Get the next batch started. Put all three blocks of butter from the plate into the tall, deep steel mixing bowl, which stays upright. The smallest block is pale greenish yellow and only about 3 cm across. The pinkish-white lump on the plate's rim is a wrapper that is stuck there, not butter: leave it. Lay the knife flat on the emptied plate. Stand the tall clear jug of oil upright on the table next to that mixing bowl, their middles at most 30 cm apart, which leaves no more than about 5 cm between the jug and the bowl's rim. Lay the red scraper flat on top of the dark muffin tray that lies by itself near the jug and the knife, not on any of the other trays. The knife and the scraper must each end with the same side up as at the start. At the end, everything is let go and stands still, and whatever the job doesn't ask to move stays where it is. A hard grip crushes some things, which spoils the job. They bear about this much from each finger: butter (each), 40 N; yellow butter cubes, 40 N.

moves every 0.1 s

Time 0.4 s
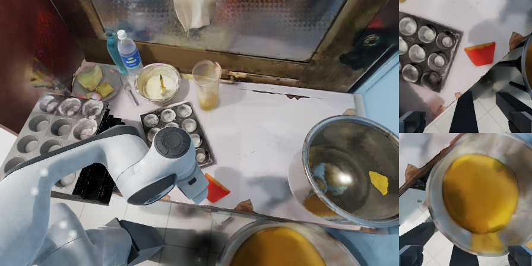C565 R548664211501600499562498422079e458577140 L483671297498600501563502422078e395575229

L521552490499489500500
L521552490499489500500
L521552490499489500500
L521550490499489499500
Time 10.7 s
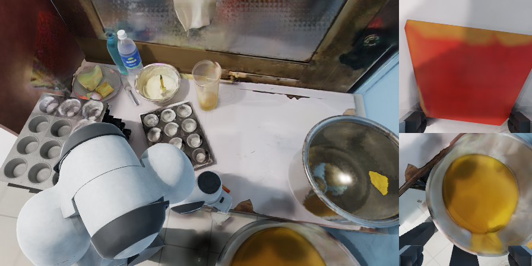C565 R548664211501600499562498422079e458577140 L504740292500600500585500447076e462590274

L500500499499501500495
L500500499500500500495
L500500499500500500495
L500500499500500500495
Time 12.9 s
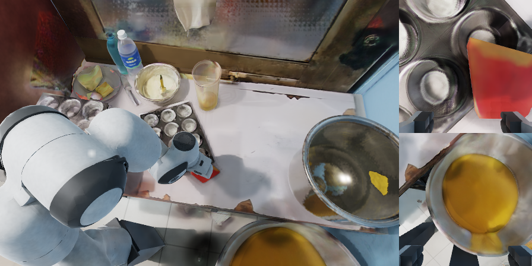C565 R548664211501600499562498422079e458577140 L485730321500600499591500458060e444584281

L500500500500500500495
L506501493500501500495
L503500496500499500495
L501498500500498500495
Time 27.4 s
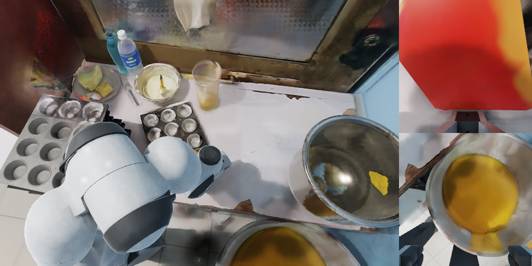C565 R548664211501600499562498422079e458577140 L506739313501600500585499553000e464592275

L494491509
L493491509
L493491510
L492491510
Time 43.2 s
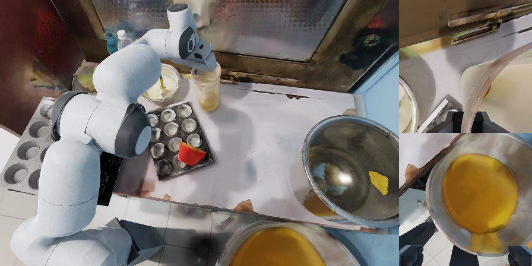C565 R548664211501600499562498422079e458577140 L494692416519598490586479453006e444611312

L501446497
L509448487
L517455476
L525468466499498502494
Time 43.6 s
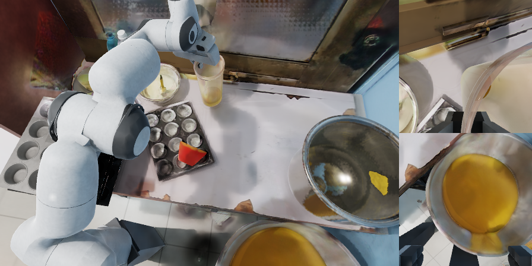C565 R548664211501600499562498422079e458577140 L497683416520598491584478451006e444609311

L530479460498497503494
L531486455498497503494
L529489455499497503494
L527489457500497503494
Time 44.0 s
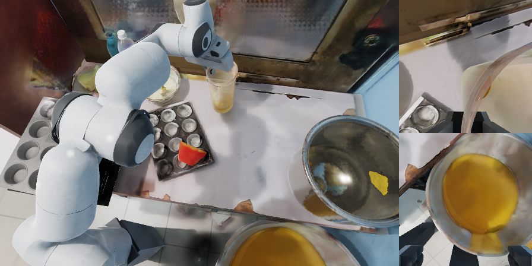C565 R548664211501600499562498422079e458577140 L511682406520597489584477451006e448606306

L524488457501496503494
L523487458501496503494
L523487457501496503494
L523487457501496503494
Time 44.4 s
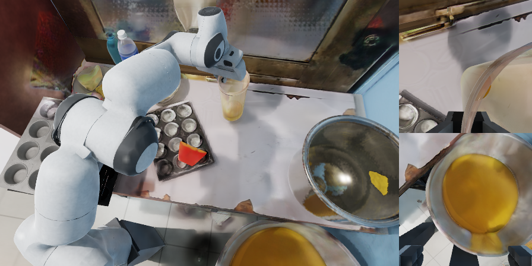C565 R548664211501600499562498422079e458577140 L522683396520597488584476451006e451603302

L523487458501497503494
L523488458501497503494
L523488459501497504494
L523488460502496504494
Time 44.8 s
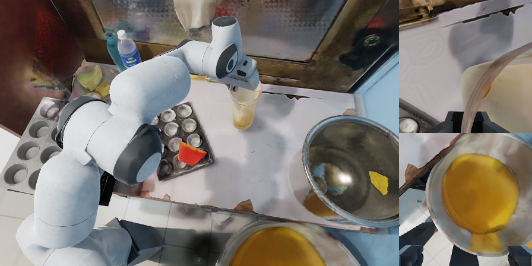C565 R548664211501600499562498422079e458577140 L533684386520597487584476451006e454602299

L523488460502496504494
L523488461502496503494
L522488461502497503494
L522488462502497503494
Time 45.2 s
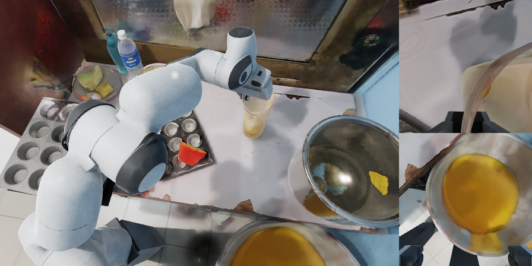C565 R548664211501600499562498422079e458577140 L542685377521597487584476452006e457601296

L522488462503497503494
L522488463503497503494
L523488463503497503494
L522490463502497504494
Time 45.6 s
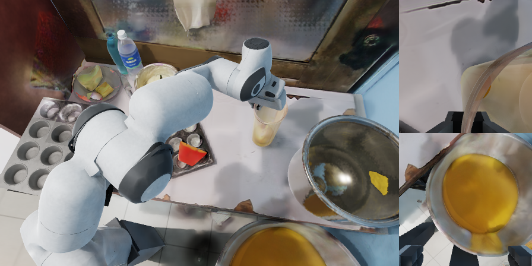C565 R548664211501600499562498422079e458577140 L554686366520597487584476451006e461601292

L520491466502497503494
L513492475503496503494
L506499483503496503494
L501505490503496503494
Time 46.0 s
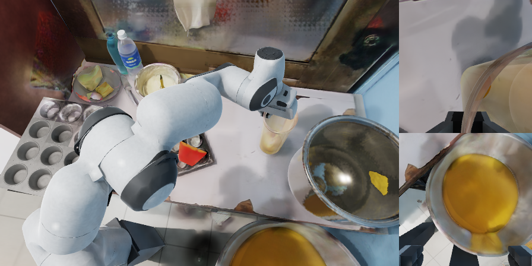C565 R548664211501600499562498422079e458577140 L560686358520597487584476452006e463601290

L498508494503497503494
L497509495503497503494
L497506495503497503494
L497500495502497502494
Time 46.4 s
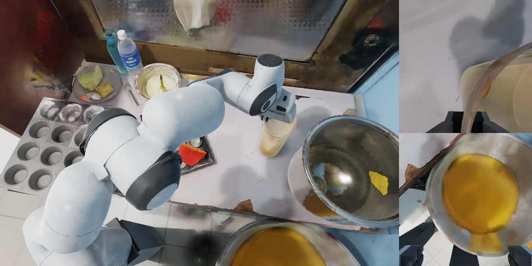C565 R548664211501600499562498422079e458577140 L561692357519597487585477452006e465603290

L496497495502497502494
L495496496503497502494
L495497497503497502494
L495499497503497502494
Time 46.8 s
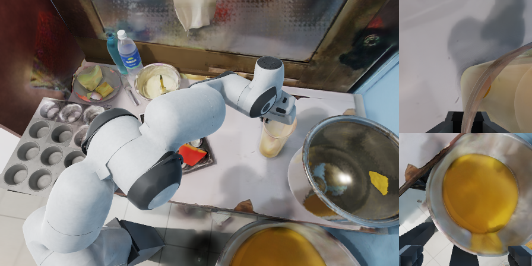C565 R548664211501600499562498422079e458577140 L562693357520597488585477452006e465604291

L494499497502497502494
L494499496502497503494
L494499496502497503494
L494499496502497503494
L494499496502498503494
L494499496502498503494
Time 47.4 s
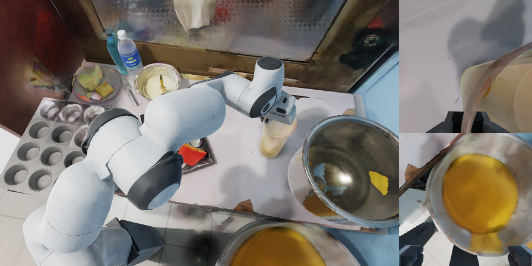C565 R548664211501600499562498422079e458577140 L562693357520597488585477452006e465603290

L494499496502498503494
L493499497501498502494
L493499497
L493499499
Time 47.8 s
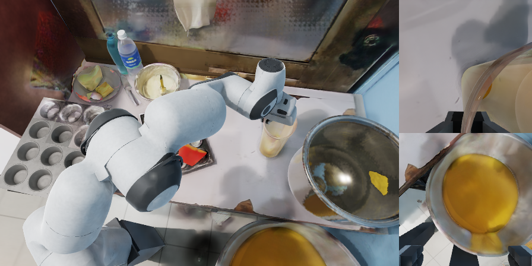C565 R548664211501600499562498422079e458577140 L562693356519598490586479454006e465603290

L494499499
L496499500
L497499501
L499498501
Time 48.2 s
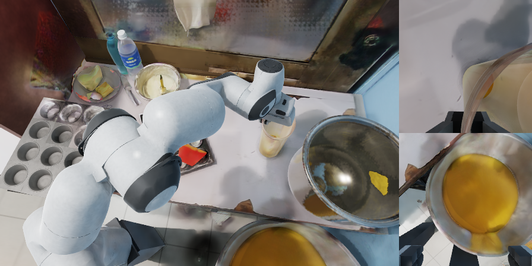C565 R548664211501600499562498422079e458577140 L560694356518598490586479454006e465602289

hold
L501498501
L501498501
L501498501
L501498501
L501498501
L501498501
L501498501
L502498500
L502498500
L502499500
L502499500
L502499501500501500531
L502499501500501500531
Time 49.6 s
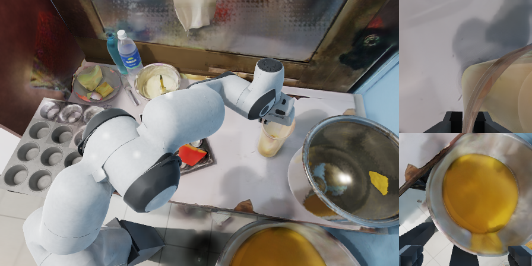C565 R548664211501600499562498422079e458577140 L560693356518598490586480454020e464602289

L502499501501501499527
L502501500501501500506
L501502500
L501502500
L501502500
L501502500
L501502500
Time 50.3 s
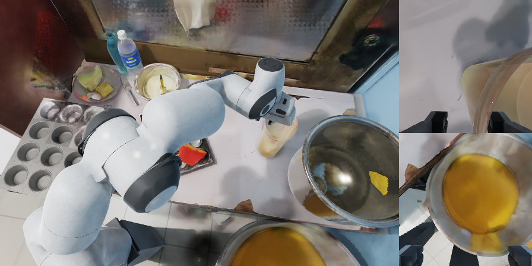C565 R548664211501600499562498422079e458577140 L560693356518598490586480453037e464602289

L498488502
L495474503
L488461506
L480451508
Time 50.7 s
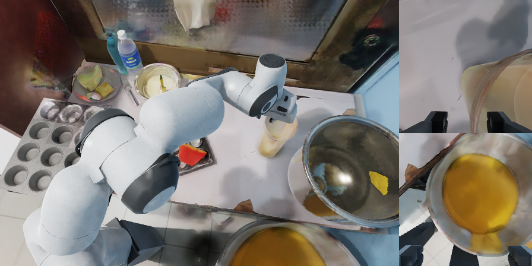C565 R548664211501600499562498422079e458577140 L560689357518598490586480453037e464601289

L467457512
L457468514
L454482514
L450492511
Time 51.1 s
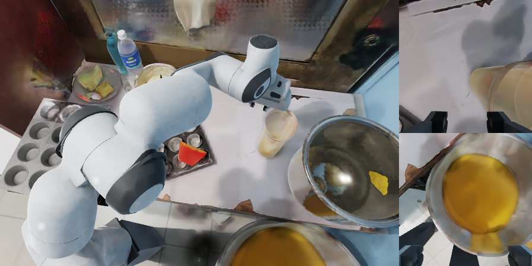C565 R548664211501600499562498422079e458577140 L551677363518598492586480453037e458595288

L449497509
L450498507
L449496507
L448495507
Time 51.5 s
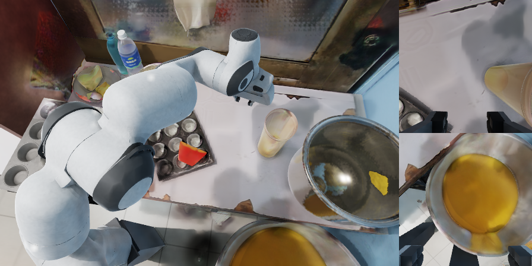C565 R548664211501600499562498422079e458577140 L537677369516598492586482452037e453592288

L450495506
L450496506
L451497507
L452497507
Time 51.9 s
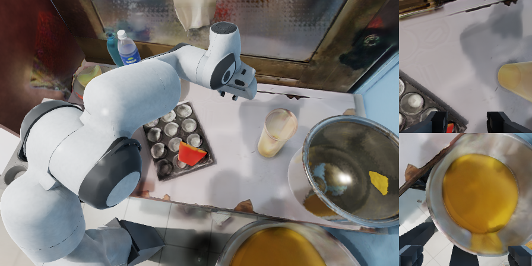C565 R548664211501600499562498422079e458577140 L523677374515598491586482452037e447589287

L452498507499499499540
L452499507499499499540
L454500507499499499528
L454501507500500500507
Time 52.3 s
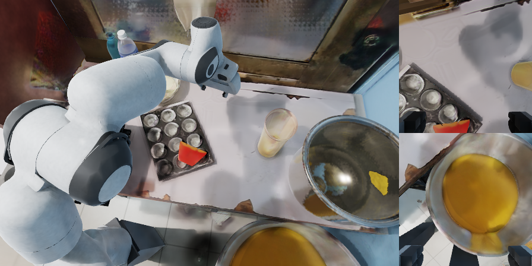C565 R548664211501600499562498422079e458577140 L510677380514599492586484452078e443587288

L453502508
L454503508500500500500
L453504509501500501500
L453505509501500502500
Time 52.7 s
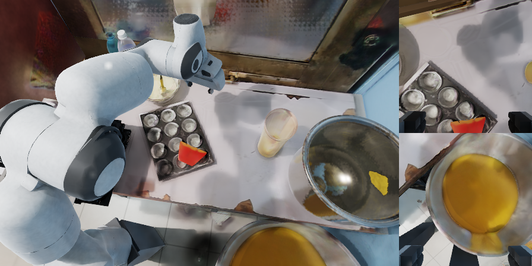C565 R548664211501600499562498422079e458577140 L497678385513599492587485452078e440586288

L455505509502500502500
L454506510502501502500
L454507511503501502500
L455507511503501502500
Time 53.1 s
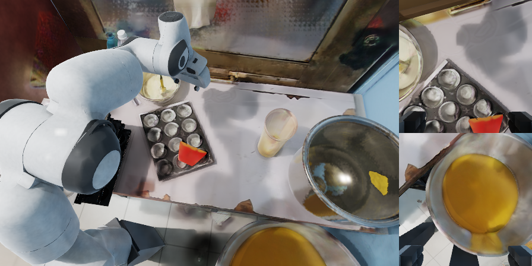C565 R548664211501600499562498422079e458577140 L484680390510599493587488451078e437586289

L454508512503501503500
L455508512503501503500
L456509513503500503500
L456510514503500503500
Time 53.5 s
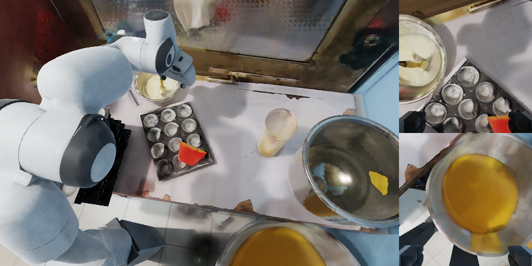C565 R548664211501600499562498422079e458577140 L472682394506600495587492451078e435586290

L456512515503500503500
L457513515503501503500
L457514516503501503500
L456514517503501503500
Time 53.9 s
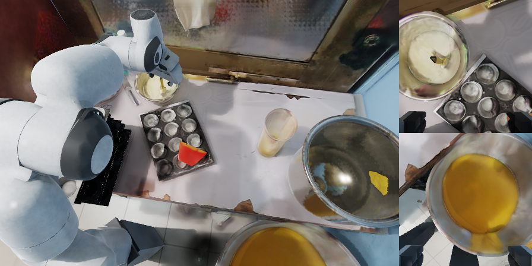C565 R548664211501600499562498422079e458577140 L457684399502600497586497450078e432587293

L458513518503501503500
L457513519504501503500
L457512520504501503500
L458512521503501503500
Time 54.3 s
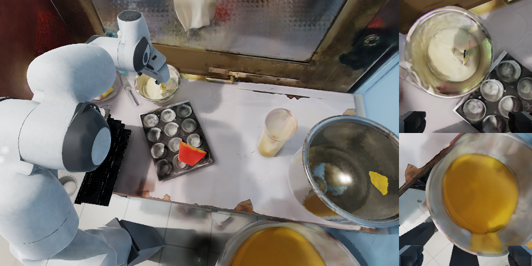C565 R548664211501600499562498422079e458577140 L444687404499600500586501449078e430588295

L458512522503501503500
L457512523503500503500
L459512524503500503500
L458512524503501503500
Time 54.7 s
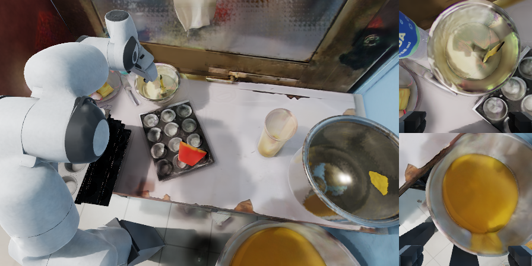C565 R548664211501600499562498422079e458577140 L431690409496600502586505449078e428590299

L457512525503501504500
L458512525503501504500
L457512525503501504500
L456513526503501504500
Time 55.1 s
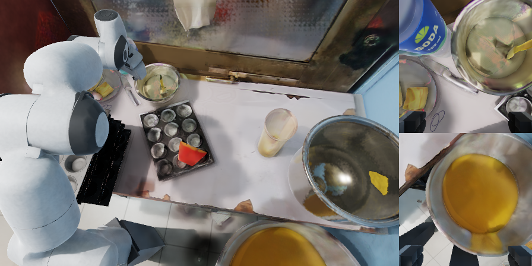C565 R548664211501600499562498422079e458577140 L419692414492600504585509448078e425593303

L457512525503501503500
L456513526504501503500
L456513526504501504500
L457513525503500504500
